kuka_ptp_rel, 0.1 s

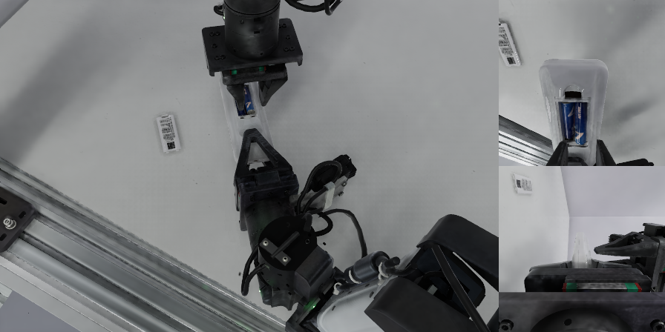R joints 77 133 55 76 37 91, 214 84 96, 76 65 -2, 2 1 100, 22. L joints -45 116 103 -78 8 -86, 255 111 128, -12 -7 -99, 63 -77 -2, 22. Camera -101 -81 703, 42 23 -88, 49 -87 1

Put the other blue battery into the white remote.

R: GRIP(0.0)
L: PTP_REL {A1 -0.01, A2 -0.72, A3 -1.09, A4 1.03, A5 -0.02, A6 -0.01}
L: GRIP(3.6)
